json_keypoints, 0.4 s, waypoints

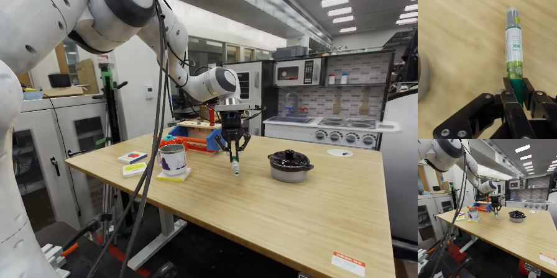R 599 -88 61, -49 -31 -82, -53 85 0, 18. Camera -20 -415 348, 79 55 -29, 55 -83 -6
{"arm": {"points": [657.5, -51.0, 158.9, 609.3, -103.8, 60.7, 589.0, -71.5, 60.7]}}

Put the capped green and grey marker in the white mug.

{"arm": {"points": [607.2, -0.6, 243.4, 578.3, -16.5, 127.6, 564.6, -2.3, 130.8]}}
